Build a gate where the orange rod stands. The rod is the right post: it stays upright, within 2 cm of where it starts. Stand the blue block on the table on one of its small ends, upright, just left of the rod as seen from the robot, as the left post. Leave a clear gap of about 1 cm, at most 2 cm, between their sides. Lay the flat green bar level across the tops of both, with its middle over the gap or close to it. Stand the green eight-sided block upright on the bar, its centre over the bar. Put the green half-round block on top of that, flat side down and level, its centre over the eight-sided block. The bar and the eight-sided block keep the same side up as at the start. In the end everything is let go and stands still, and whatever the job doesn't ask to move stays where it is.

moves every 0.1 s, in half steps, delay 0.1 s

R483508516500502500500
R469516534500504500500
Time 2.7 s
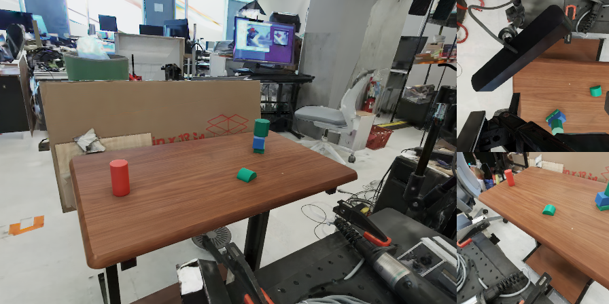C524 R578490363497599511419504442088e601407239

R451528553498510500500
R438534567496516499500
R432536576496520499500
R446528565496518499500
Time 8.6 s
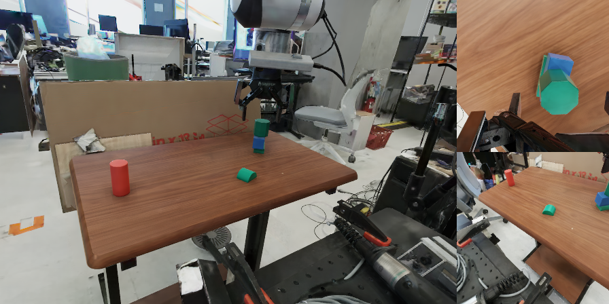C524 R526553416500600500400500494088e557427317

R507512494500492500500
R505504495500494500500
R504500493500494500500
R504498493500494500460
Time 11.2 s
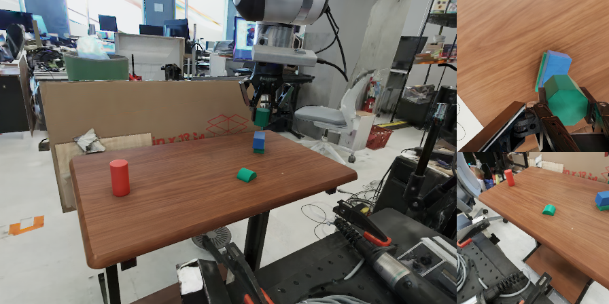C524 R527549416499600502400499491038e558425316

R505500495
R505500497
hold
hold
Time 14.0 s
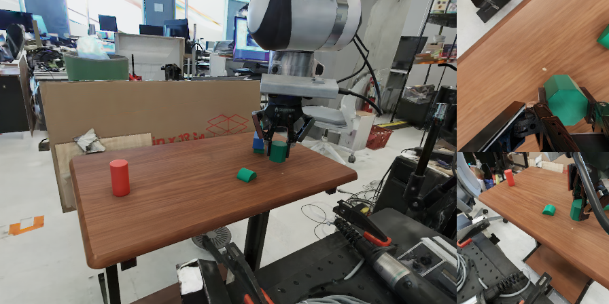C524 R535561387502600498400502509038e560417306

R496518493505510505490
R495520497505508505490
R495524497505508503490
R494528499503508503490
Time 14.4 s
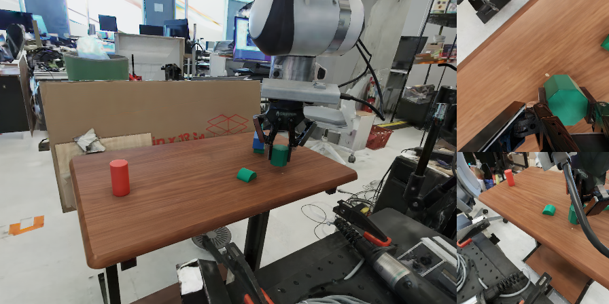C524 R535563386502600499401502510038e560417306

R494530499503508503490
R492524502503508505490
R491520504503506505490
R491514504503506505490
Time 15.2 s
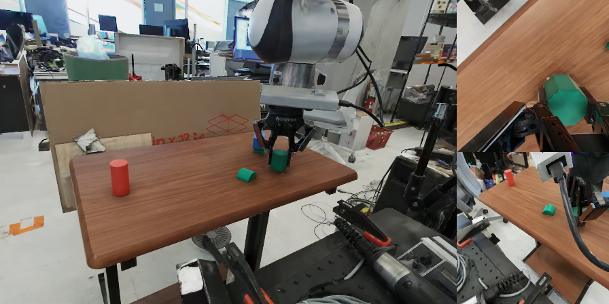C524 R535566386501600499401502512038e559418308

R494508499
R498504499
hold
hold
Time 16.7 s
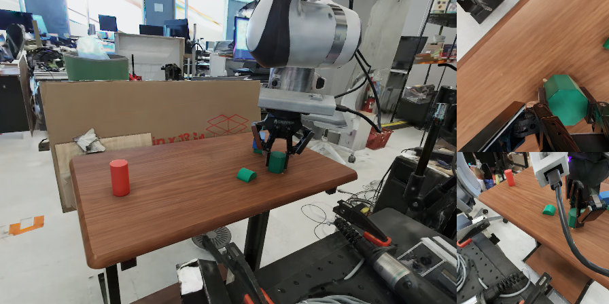C524 R534567386500600500401500514042e559419308

R501496498500500500528
R501498498500500500519
R501498498500500500510
hold
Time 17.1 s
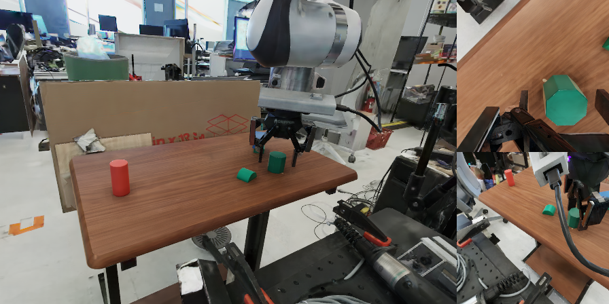C524 R534567386500600500401500514073e559419308

hold
hold
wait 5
R500478502500500500515
R500454502500500500515
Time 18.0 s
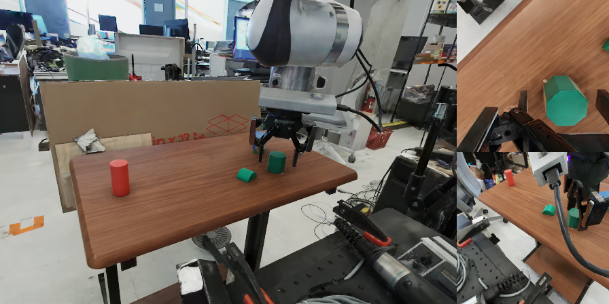C524 R534566386500600500401500514075e559418308

R496438509512500497512
R497430511521500495500
R492440518535500492500
R485456524545502491500
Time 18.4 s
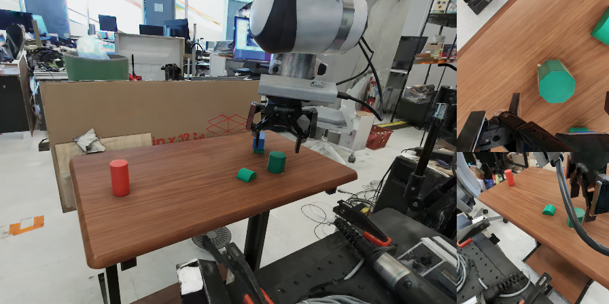C524 R533559389500600508401499514088e560416304

R480474529551502492500
R477486534551502492500
R477494543553502491500
R478500553553502489500
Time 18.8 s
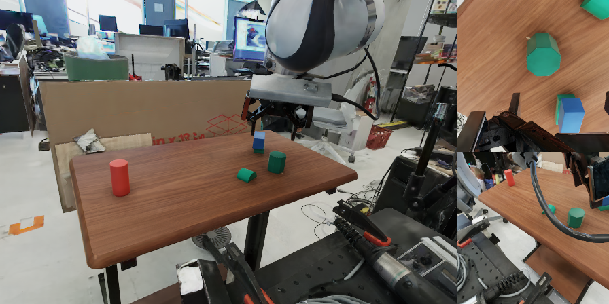C524 R531553394503594533401499514088e556414298

R483506547539500491500
R482506554538498489500
R486502559538498489500
R488498562540498488500
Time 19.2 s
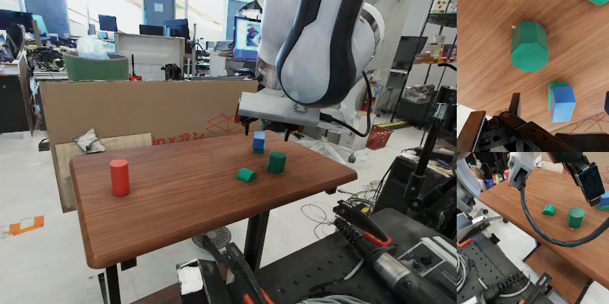C524 R528554397505587550401497515088e540420293

R488496554532498488500
R488496550528498489500
R487492548527498491500
R486488553525498492500
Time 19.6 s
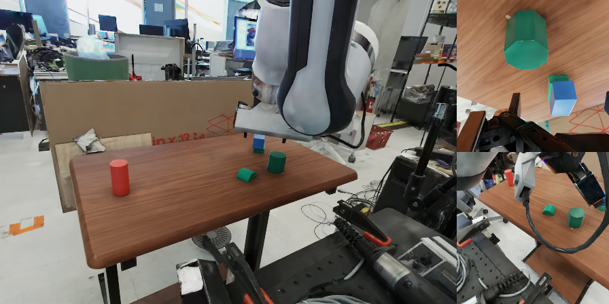C524 R528556400508580559401498515088e527429289

R484488553525498492500
R480488552525498492500
R478486546521498493500
R479484540517496494500
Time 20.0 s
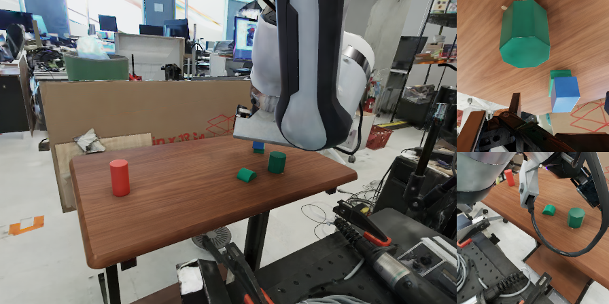C524 R528558403510575565401499516088e520436287

R479482534515496494500
R481478531511496495500
R480476529511496495500
R480476528510496498500
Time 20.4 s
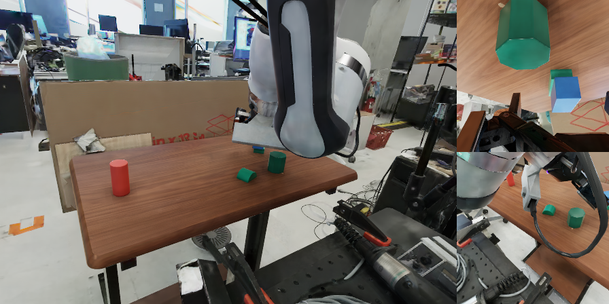C524 R528558405510573567401499516088e517440286

R483482523508498498500
R489490513506498499500
R496498507
hold
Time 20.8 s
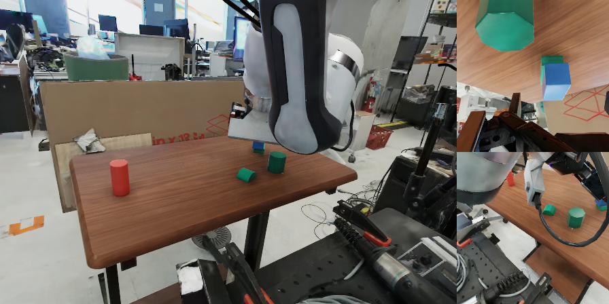C524 R525555408510571570401500515088e516442285

hold
hold
hold
hold
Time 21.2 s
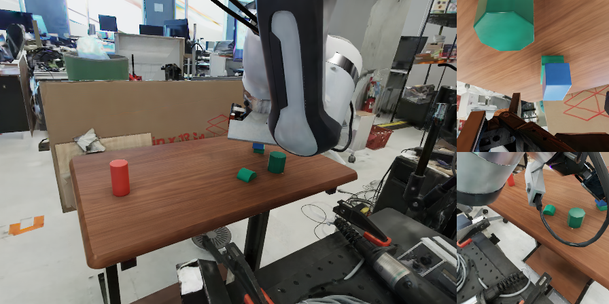C524 R526556408510570571401500514088e515443285

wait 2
R503516514
R505530528498502500500
R506544542
R505554548
R503546538
R498532525
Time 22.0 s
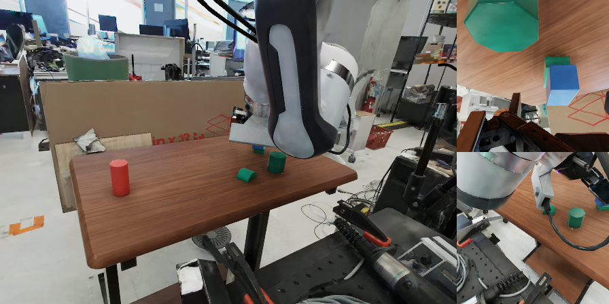C524 R527559412511570570401500516088e515446289

R493522514
R491514504
R492512502
R494512501498500500460
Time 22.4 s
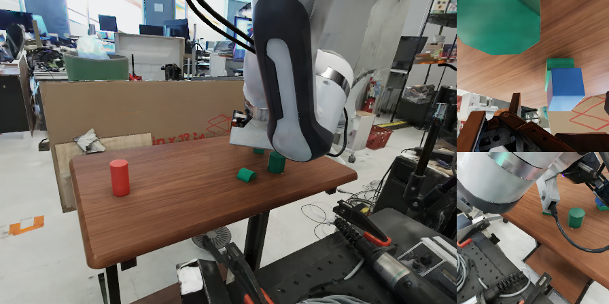C524 R527561415511570570401500515088e514448291

R496512501498500500460
R499508502500500500460
R502504501500500500460
R502502501500500500460
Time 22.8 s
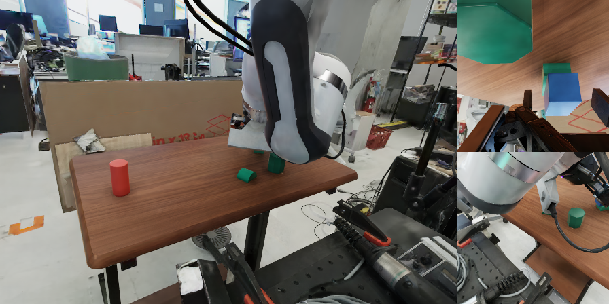C524 R527562415511571570401500515061e514449292

R500500500500500500460
R500500500500500500460
R500498498500500500463
R500500498500500500471
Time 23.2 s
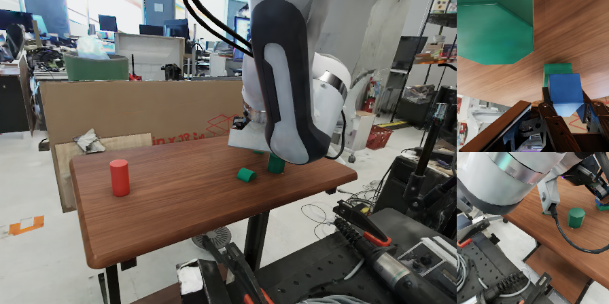C524 R527563415511571570401500516029e514449292

R500500498500500500471
R500500498500500500471
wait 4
R500482498
R500464498
R500446498
R500432498
R502442493
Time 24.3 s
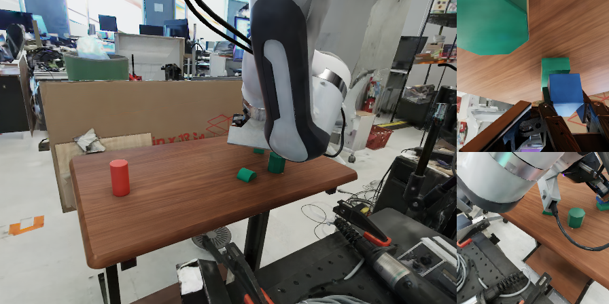C524 R526560416510570571401499516029e515448292

R509458487
R512476483495500495490
R512484483495500495490
R512486483495500495490
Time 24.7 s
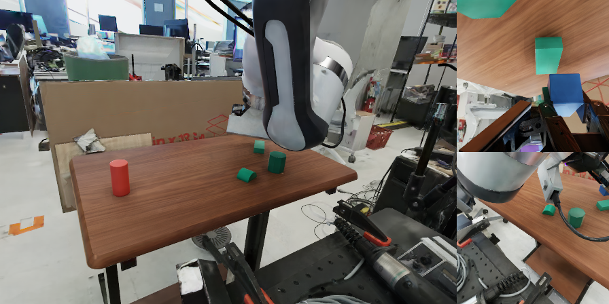C524 R525556417509569572401497515029e516445291

R511486485495500495490
R509486486495500497490
R503490489
R502494493
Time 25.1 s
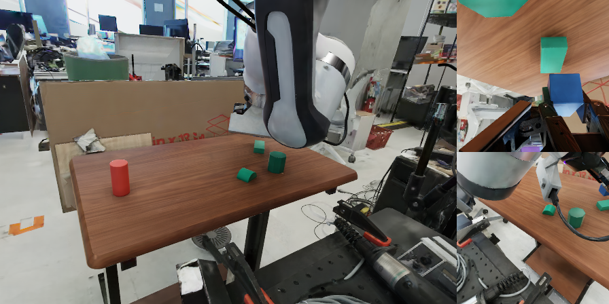C524 R526554415511570571401499516029e517443290

hold
hold
R501502504
R499502504
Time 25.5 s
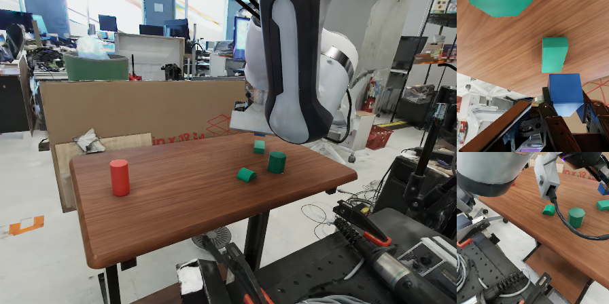C524 R527554414511571570401500516029e518441290

R499502504
R499502504
R499502504
R499502504
R499502504
R499502504
R488486495498496499490
R476470487496492499490
R458456471486480501490
R444448456478468503490
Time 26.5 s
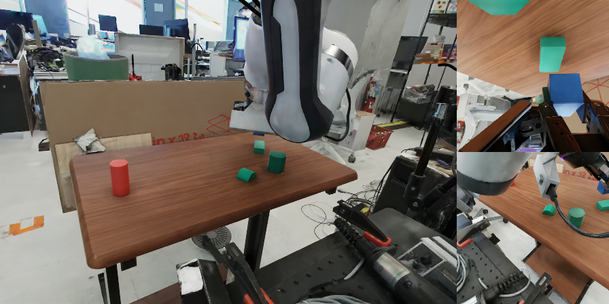C524 R525553414509571569401501513029e520439290

R439448445470462503490
R440450438464458505490
R439452435462456505490
R440450438466456504490
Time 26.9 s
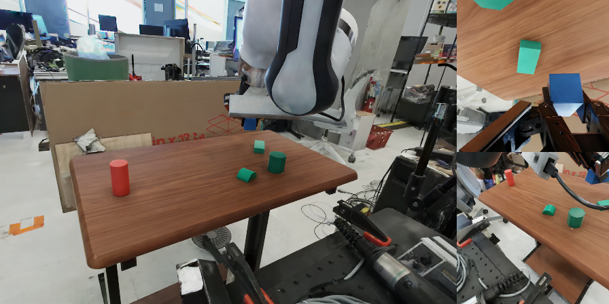C524 R517549408500580560400504495029e533426293

R453448458477466506490
R458452461480468501490
R469472464485476497490
R460484454480472495490
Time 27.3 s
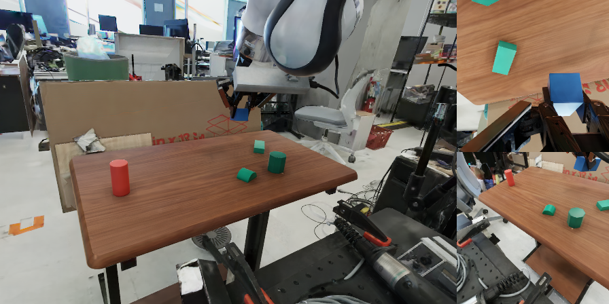C524 R510542402489587548403501476029e555415298

R452490448476468494490
R442492440469462491490
R440490438469460489490
R440490438468458487490
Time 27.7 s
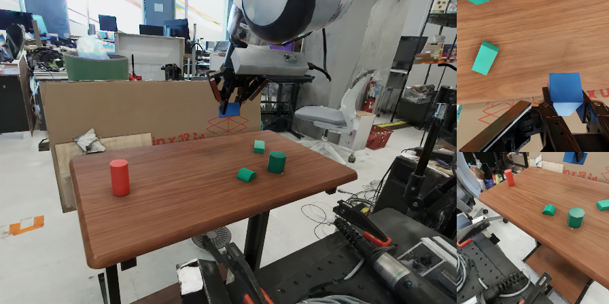C524 R503539396485592536409502459029e563412298

R437494437470458487490
R437496437470458485490
R435500437470458485490
R433500438469458483490
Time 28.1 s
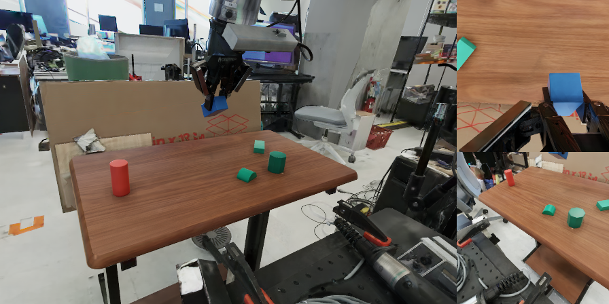C524 R495535388488597520421503438029e564411297

R432504440471460482490
R427510444471460480490
R423516445472460480490
R421520445474458478490
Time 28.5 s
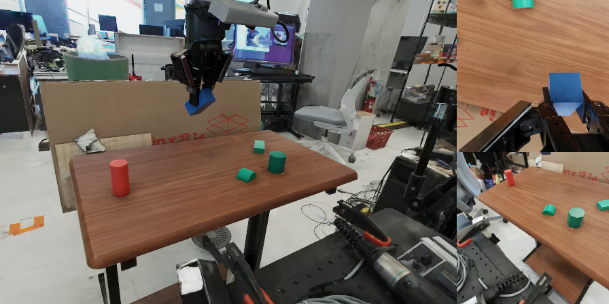C524 R488532380497600507437504422029e561412298

R421524447476458477490
R422524449479458474490
R422526449481458474490
R420528449483458471490
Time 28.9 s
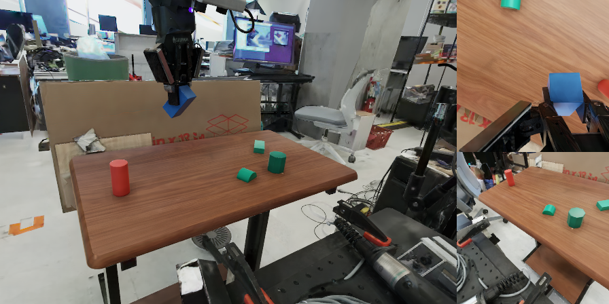C524 R479530372509600498457503410029e555416301

R420530449485458471490
R420532449485458471490
R420534449487458470490
R420538449489458470490
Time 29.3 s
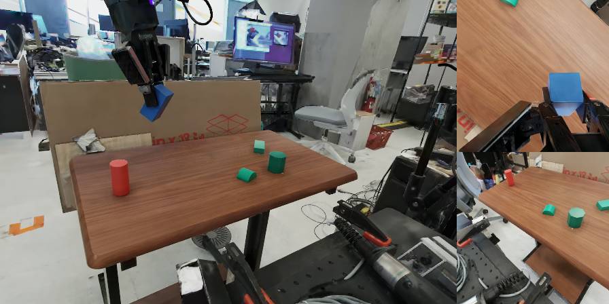C524 R470530364525597497479503402029e546422304

R420542449491458469490
R419546448492458467490
R421550447494458468490
R421556447496456468490
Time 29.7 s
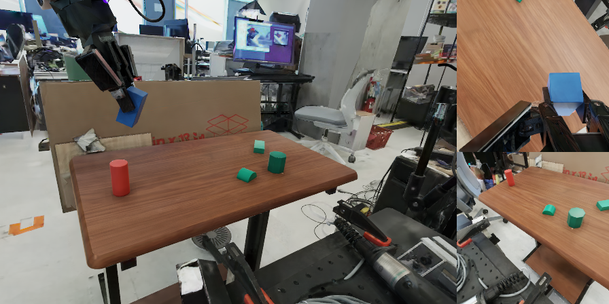C524 R462531357541591503502502400029e535431304

R424564450498456467490
R429568451500458467490
R434578456503458468490
R439586459505458470490
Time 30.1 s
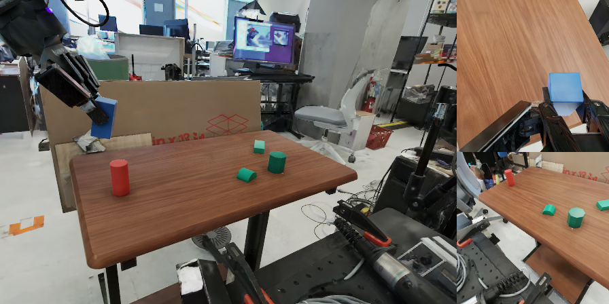C524 R453535351553583516526502403029e523442301

R451602467507460471490
R460606473508464473490
R472596478505474480490
R487588487503484487490
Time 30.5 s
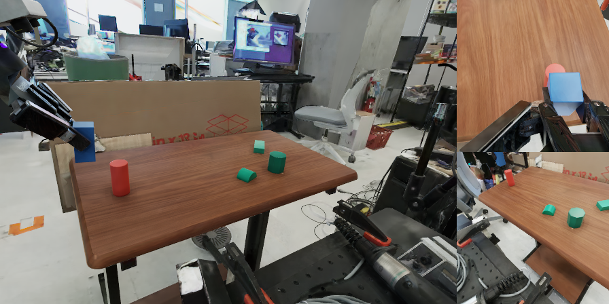C524 R447545347559574531545502411029e514453296

R496576493500492492490
R500568498499496496490
R499564496
R494560493
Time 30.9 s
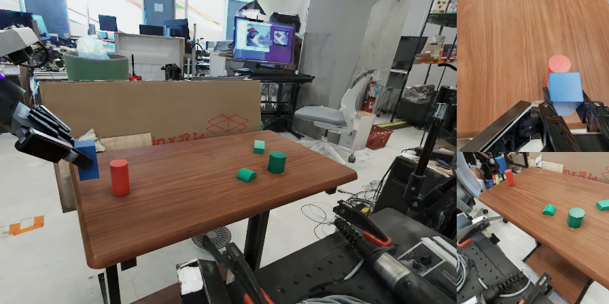C524 R447552347561571535549501413029e512458294

R494558491
R495558489
R498558490
R500560490
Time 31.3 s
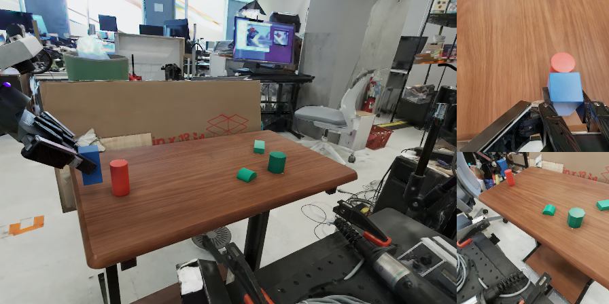C524 R448554348562571535549501413029e511459295

R500560490
R499554488
R499550486
R499546486
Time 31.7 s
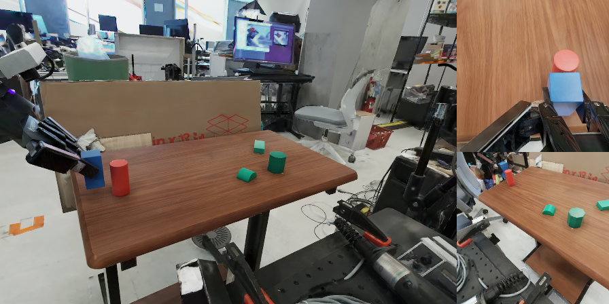C524 R448556348562571535549501413029e511460295

R496542484
R496542484
R498542484
R499538486
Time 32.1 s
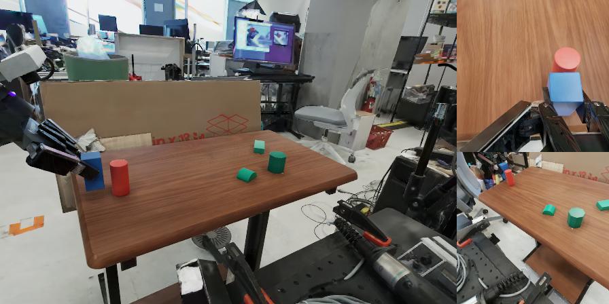C524 R448558348561571535549501413029e511461295

R501526487
R500512492
R499502494
R499502494
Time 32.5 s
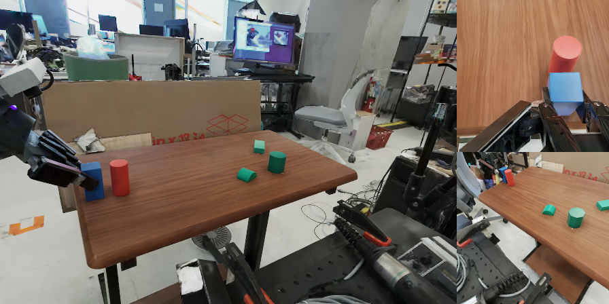C524 R448562347561571535551500414029e511462295

R499502496
R501502496
R501502496
R501502496
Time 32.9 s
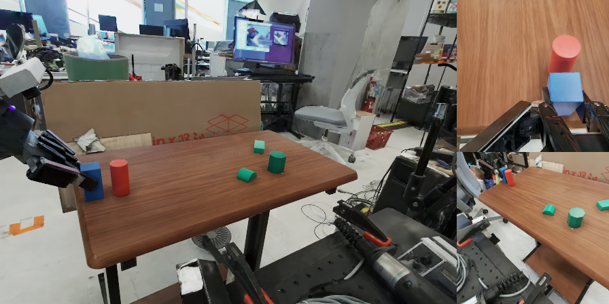C524 R448562347561571536550501414029e510462295

R501502496
R501502496
R501502496
R501502496
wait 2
R505500497
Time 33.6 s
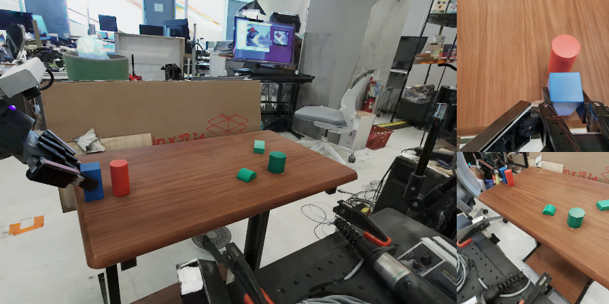C524 R448562347561571535550501413029e510462295

R509498496
R512500497
R512502497
R512502499
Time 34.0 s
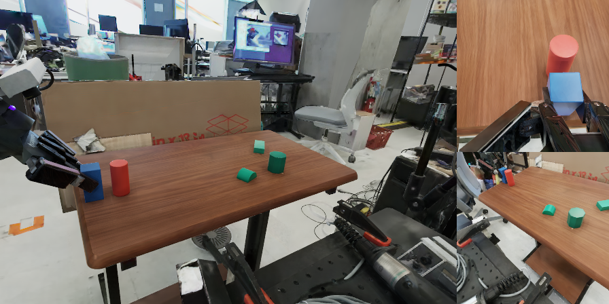C524 R448562346561571535550501413029e511461295

R510502500
R511502502
R509502502
R509502502
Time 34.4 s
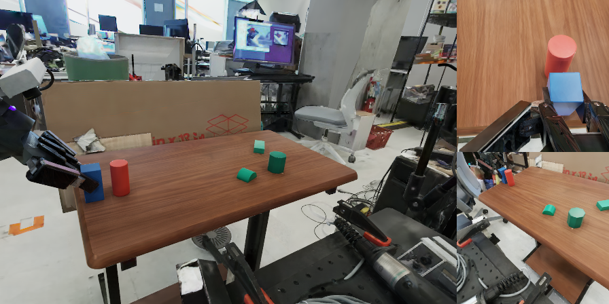C524 R448562346560571535550501413029e511461295

R507502502
R507502502
R505502503
R503502503
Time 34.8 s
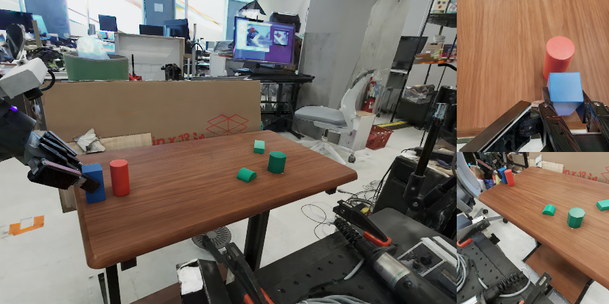C524 R449562346561571535550500413029e511460295

R503502503
R503502503
R501502504
R501502504
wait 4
R500502502500498498537
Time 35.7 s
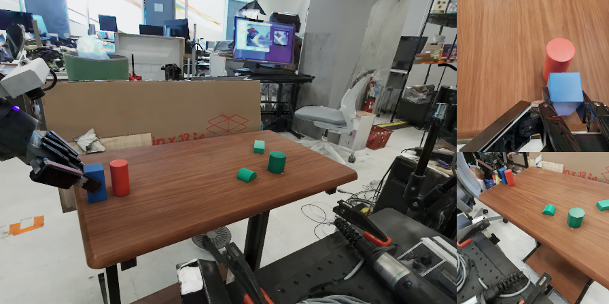C524 R449562346561571535549500413029e511460295

R498502500500498498537
R498502500500498498537
R494496501500500500528
R490488502500498500519
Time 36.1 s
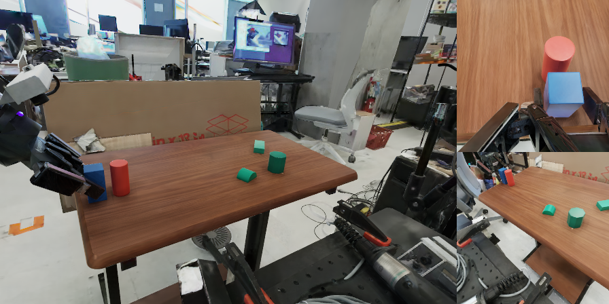C524 R451564346561571534550499413052e511460295

R490484502500498502510
R490486502
R492486502
R496488501
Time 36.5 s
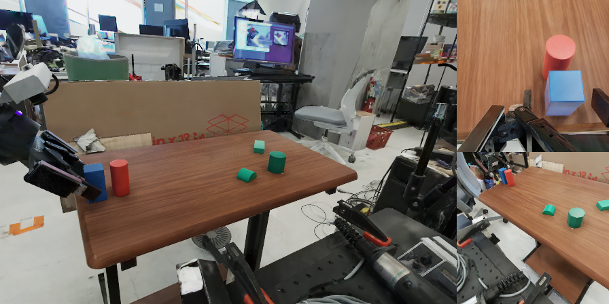C524 R450563346561572534550500413066e511460295

R499492502
R502494501
R502496501
R504498501
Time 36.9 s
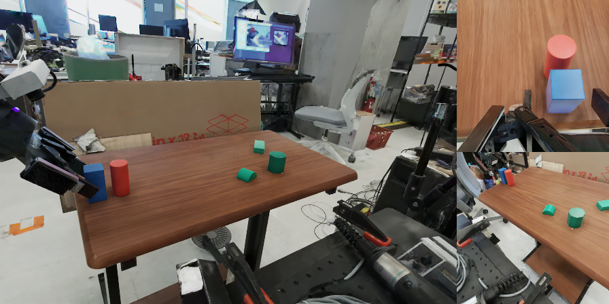C524 R449562346560572535550500413066e511460295

R504498501
R504474501501500498522
R504450501501500498522
R507430502501500498520
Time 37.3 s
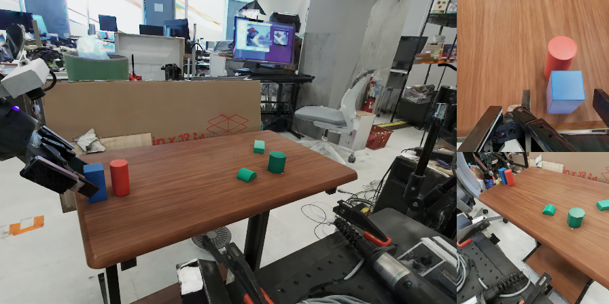C524 R449561346560572535550500413074e512459295

R509416504500500498510
R532432521497494503500
R556452536494488508500
R568472541492488508500
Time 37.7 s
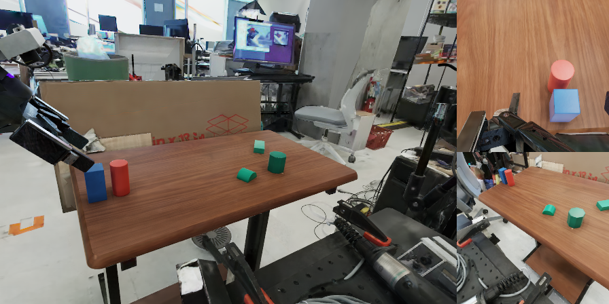C524 R449550349559572536551500414088e514453295

R580486551491482513500
R583492552489478515500
R586494551488474517500
R574492534489480515500
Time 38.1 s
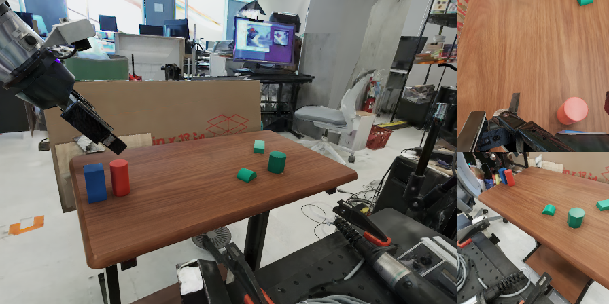C524 R458548359552577537558500419088e523441299

R574492532489480515500
R572492534487478515500
R576496541486474518500
R564496534489480515500
